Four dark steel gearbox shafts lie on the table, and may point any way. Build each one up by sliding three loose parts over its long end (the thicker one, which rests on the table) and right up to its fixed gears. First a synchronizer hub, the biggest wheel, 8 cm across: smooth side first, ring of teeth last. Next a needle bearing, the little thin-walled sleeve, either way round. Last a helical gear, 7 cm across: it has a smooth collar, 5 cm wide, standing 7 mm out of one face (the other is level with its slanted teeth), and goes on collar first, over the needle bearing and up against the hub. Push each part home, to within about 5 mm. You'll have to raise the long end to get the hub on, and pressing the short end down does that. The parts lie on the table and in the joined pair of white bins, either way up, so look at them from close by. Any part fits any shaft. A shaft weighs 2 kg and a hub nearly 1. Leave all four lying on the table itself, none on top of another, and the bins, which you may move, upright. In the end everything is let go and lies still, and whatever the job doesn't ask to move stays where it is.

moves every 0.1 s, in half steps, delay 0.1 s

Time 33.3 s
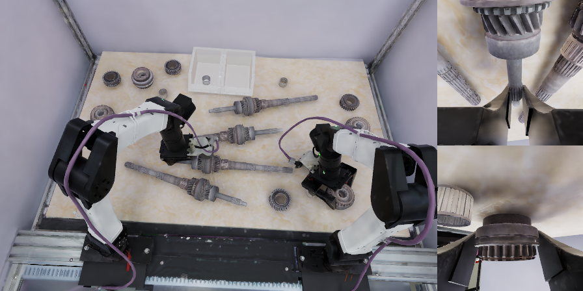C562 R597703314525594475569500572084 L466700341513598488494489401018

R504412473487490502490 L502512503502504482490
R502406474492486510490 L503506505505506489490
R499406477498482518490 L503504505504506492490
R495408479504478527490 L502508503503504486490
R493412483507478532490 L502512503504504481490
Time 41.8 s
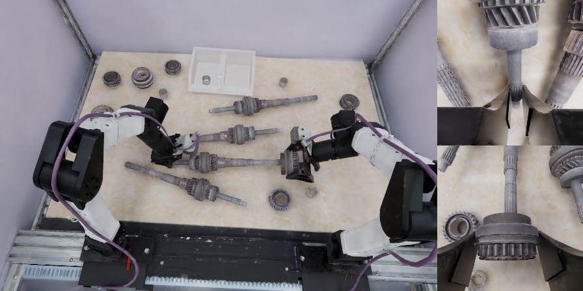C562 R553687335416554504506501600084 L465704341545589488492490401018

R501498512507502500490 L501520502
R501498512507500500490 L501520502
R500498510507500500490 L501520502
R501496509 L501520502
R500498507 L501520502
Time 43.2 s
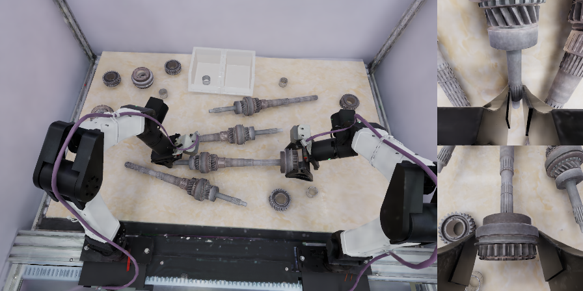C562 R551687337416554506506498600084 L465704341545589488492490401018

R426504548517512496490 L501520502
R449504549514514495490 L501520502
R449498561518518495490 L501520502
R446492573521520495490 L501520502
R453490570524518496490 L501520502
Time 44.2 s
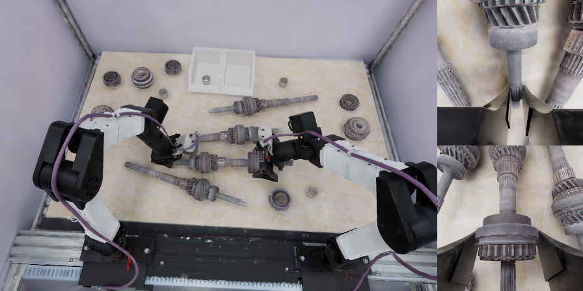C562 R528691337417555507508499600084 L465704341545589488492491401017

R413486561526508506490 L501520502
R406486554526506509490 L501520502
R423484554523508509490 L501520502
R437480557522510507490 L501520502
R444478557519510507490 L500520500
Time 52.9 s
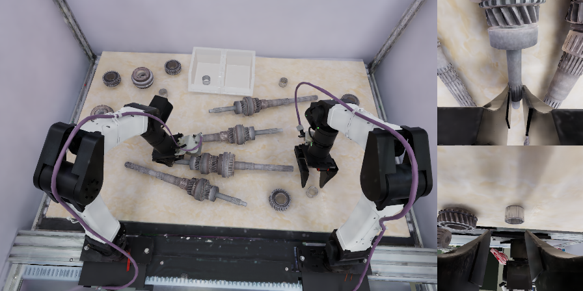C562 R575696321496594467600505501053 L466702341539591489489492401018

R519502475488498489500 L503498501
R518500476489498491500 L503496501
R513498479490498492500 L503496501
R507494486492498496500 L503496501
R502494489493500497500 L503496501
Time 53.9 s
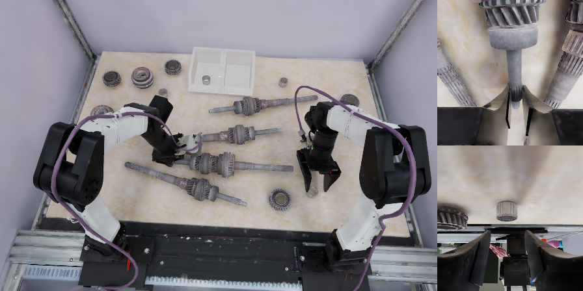C562 R577696317501592461600500502053 L466702341539591489489492401018

R498500504 L503496501
R498500504 L503496501
R498500504 L503496501
R498500504 L503496501
R498500504 L503496501
R498500504 L503496501
R499508503 L503496501
R498514501 L503498501
R498520501 L503496501
R497526499 L503498501
R499532498 L503496501
R498534497 L503496501
R499534498 L503496501
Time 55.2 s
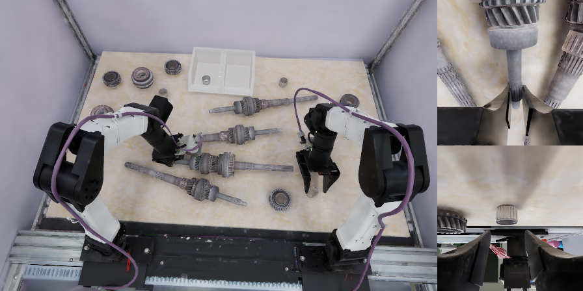C562 R577699317501592460600500502053 L466702341539591489489492401018

R498532501 L503496501
R498528501 L503496501
R498528504 L503496501
R498528504 L503496501
R498528504 L503496501
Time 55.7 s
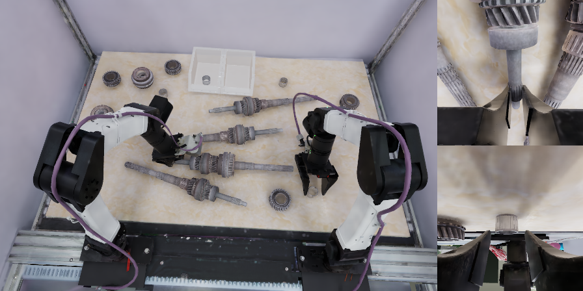C562 R577702317501592460600500502053 L466702341539591489489492401018

R498522501 L503496501
R498516501 L503496501
R498512501 L503496501
R498510501 L503496501
R499510498 L503496501
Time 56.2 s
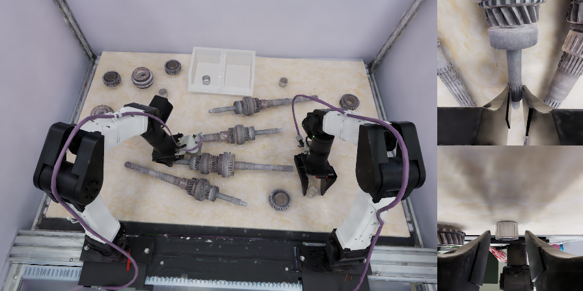C562 R577704317501592461600500502053 L466702341539591489489492401018

R499510498 L503496501
R498508501 L503496501
R498506501 L503496501
R499502503 L503496501
L503498501
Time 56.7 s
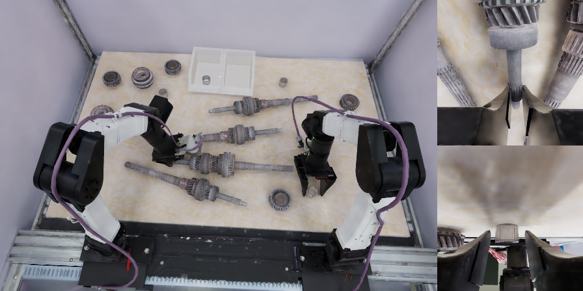C562 R577705317501592462600500502053 L466702341539591489489492401018

L503498501
L503496501
L503498501
R499498498501500502467 L503498501
R500498500501500502467 L503496501
R500498500501500502475 L503496501
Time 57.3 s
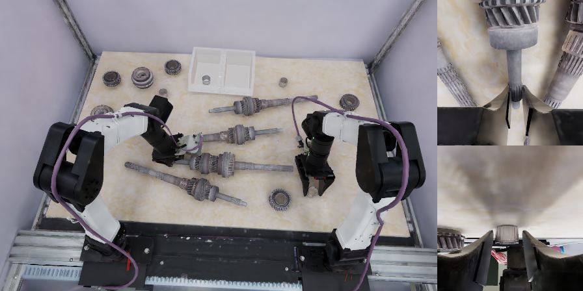C562 R577705317501592462600500502038 L466702341539591489489492401018

R499498503503500501490 L503498501
R499498503503500501490 L503496501
R499498503503500501490 L503496501
R498480501501498502490 L503496501
R498460501502496503490 L503496501
R496454505510488510490 L503496501
R496450508516480520490 L503496501
R493456512522472529490 L503496501
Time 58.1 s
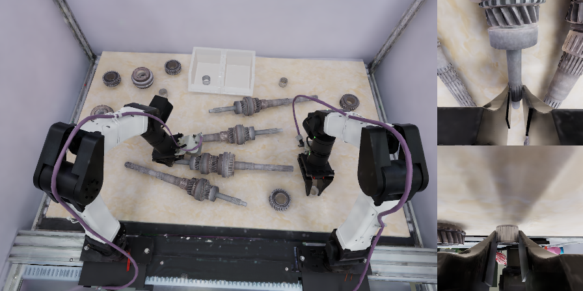C562 R577703317500593464600502503031 L466702341539591489489492401018

R492464510522468533490 L503496501
R493474507524466535490 L503498501
R491480508525464536490 L503496501
R490482514530462537490 L503498501
R487482521533462538490 L503496501
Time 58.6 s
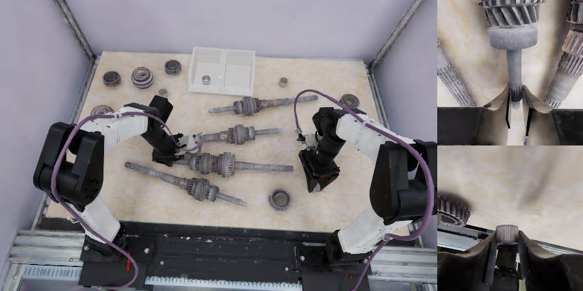C562 R576697318487596477596518520031 L466702341539591489489492401018

R486482522536462539490 L503496501
R485482525537462540490 L503496501
R484484526537460540490 L503496501
R482482527538460542490 L503496501
R480482528540460541490 L503496501
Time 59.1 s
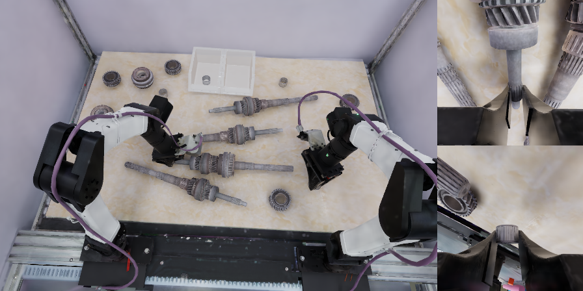C562 R575694320470595490585532542031 L466702341539591489489492401018

R480482528540460541490 L503496501
R480482528541460542490 L503498501
R479480529541460542490 L503498501
R477480527541460542490 L503498501
R476478526542460541490 L503496501
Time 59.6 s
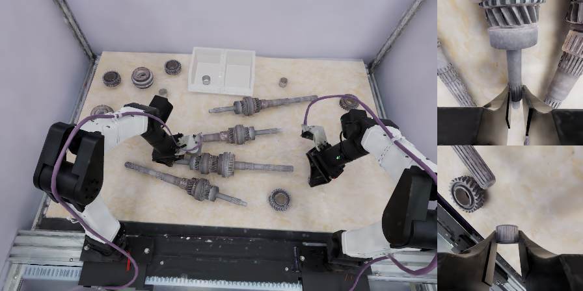C562 R574692323451587499567539563031 L466702341539591489489492401018

R475478524544460543490 L503496501
R476478521542462544490 L503496501
R474478518539462544490 L503496501
R471478515536462546490 L503496501
R469480511533460545490 L503496501
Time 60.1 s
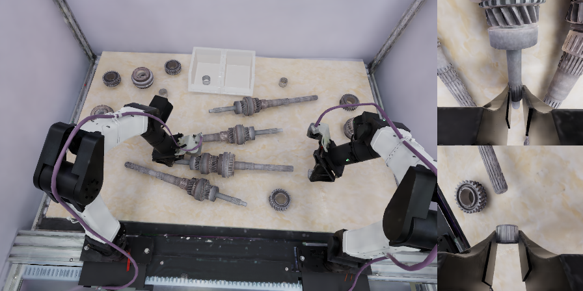C562 R573690327434574506545533583031 L466702341539591489489492401018

R471478515536462546490 L503496501
R474476530539468544490 L503498501
R479478541539476539490 L503498501
R481480540531484532490 L503496501
R477484527521488524490 L503496501
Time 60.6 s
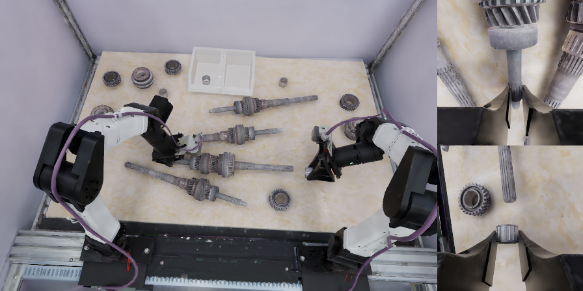C562 R570690329419559503521525594031 L466702341539591489489492401018

R475486517513492520490 L503496501
R473488511508494519490 L503496501
R474492508502494518490 L503496501
R471496503500494517490 L503498501
R470498501498494516490 L503496501
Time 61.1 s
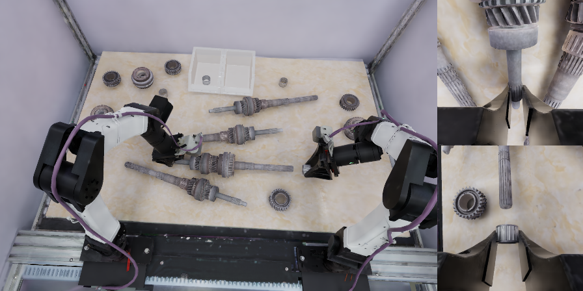C562 R568691331415553503516520597031 L466702341539591489489492401018

R474494501500496514490 L503496501
R479492502499498513490 L503496501
R482492502499498513490 L503498501
R484492501498500511490 L503496501
R484492501498500511490 L503496501
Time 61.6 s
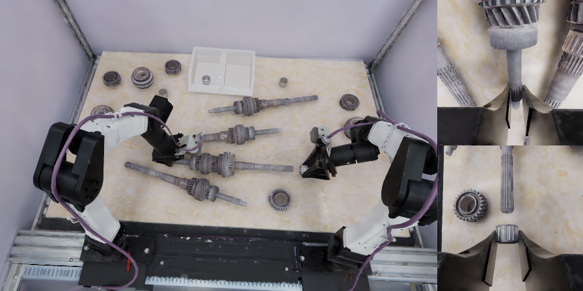C562 R566692331414551501513519597031 L466702341539591489489492401018

R484490501498500511490 L503496501
R487492502498500508490 L503498501
R491494501497500507490 L503496501
R496494501 L503498501
R498494501 L503496501
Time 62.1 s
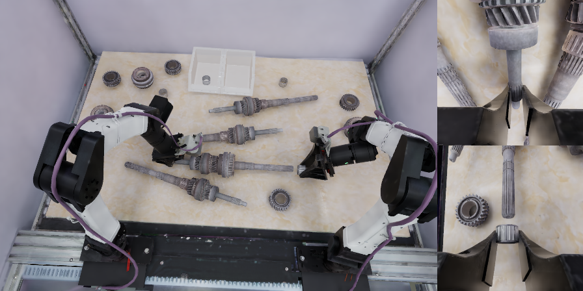C562 R564691331412548501512521597031 L466702341539591489489492401018

R502496503 L503496501
R502498503 L503496501
R503500505 L503498501
L503498501
L503496501
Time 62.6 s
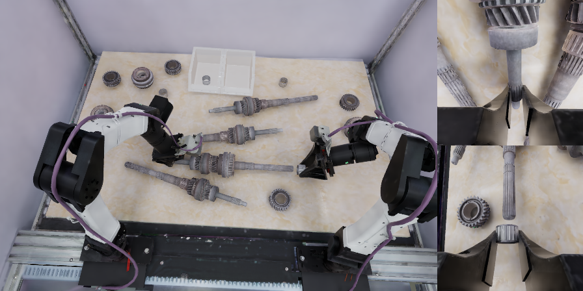C562 R564690331412547501512521597031 L466702341539592489489492401018

L503496501
L503496501
L503496501
R498502501 L504496502
R497500502 L503496501
R492500503 L503496501
R491500504500500500490 L504496502
R492500506 L504496502
R492502510499504503490 L504496502
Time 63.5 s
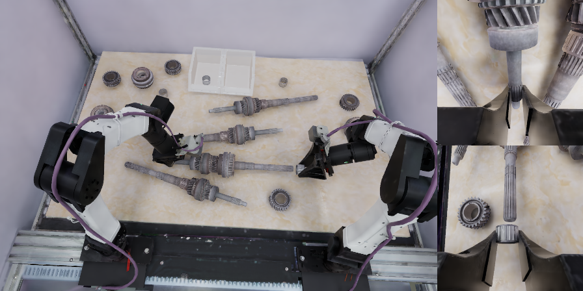C562 R563690331412547499510522597031 L465702341536592489490492401018

R491502511498504501490 L504496502
R483502511 L503496501
R483502511 L504496502
R482502510498500501490 L504496502
R483502507 L504496502
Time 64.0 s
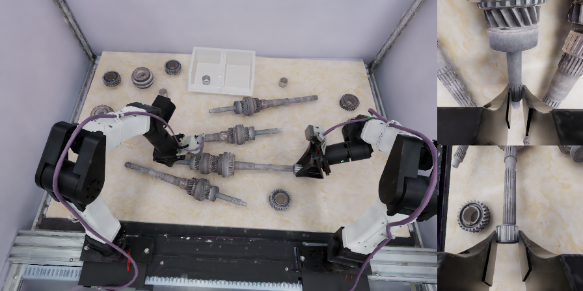C562 R561691332412547498510523597031 L465702341536593488490491401018

R482500505498498501490 L504496502
R487500506 L504496502
R491500504 L504496502
R495498503 L503498501
R497498502 L503498501
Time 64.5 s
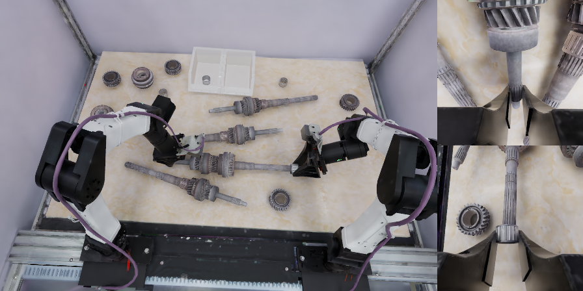C562 R559691332412547496508522597031 L465702341536593488490491401018

R497498502 L504498502
R497498502 L504498502
R497498502 L503498501
R497498502 L503498501
R497500502 L503498501
L504498502
L503498501
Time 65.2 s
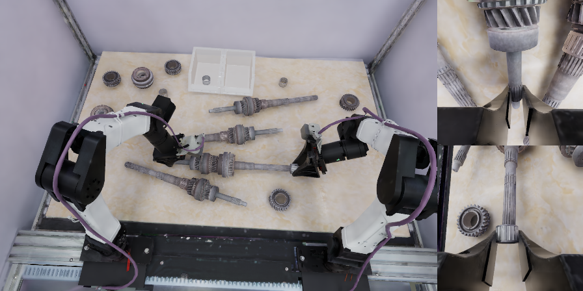C562 R559691332412547497509524597031 L465702341536593488490491401018

L503498501
hold
R482504510503504501490
R464508517504506499490
R438510523506510498490
R425506529511512498490
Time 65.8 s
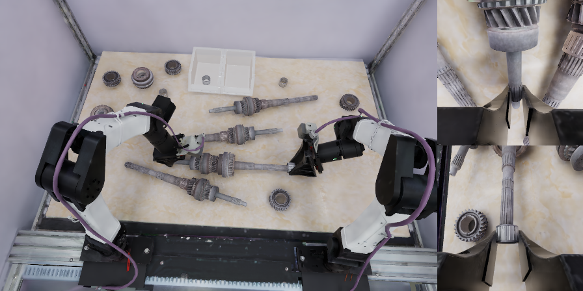C562 R554692333411546497509525596031 L465702341536593488490491401018

R418500536513514498490
R419500541512514497490
R424504537508514497490
R431506530506512494490
R442504525506512491490
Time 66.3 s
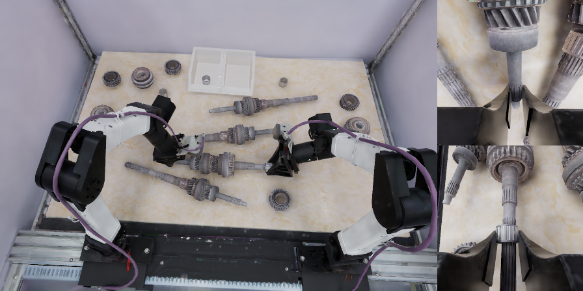C562 R538693334411546499510523597031 L465702341536593488490491401018

R450502522507510488490
R457500522507510488490
R462498519508508490490
R464496515508506494490
R468496514508504497490
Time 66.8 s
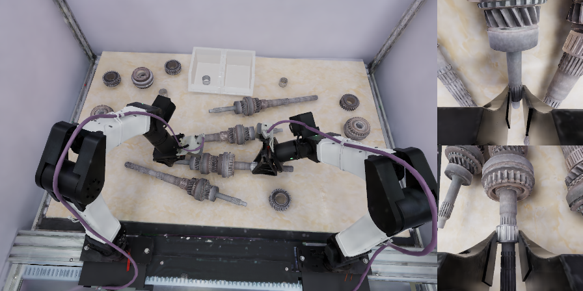C562 R528695335413550500513522597031 L465702341536593488489492401018

R471496515508504502490
R472496516509502506490
R470496516508502509490
R470498516508502509490
R470500516508502509490
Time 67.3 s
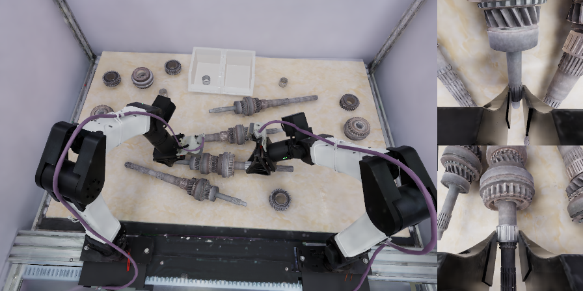C562 R524695336414551501514522597031 L465702341536593488489492401018

R468500514507502507490
R467500515507502507490
R468500514508502504490
R471500515508502504490
R480498513507502503490
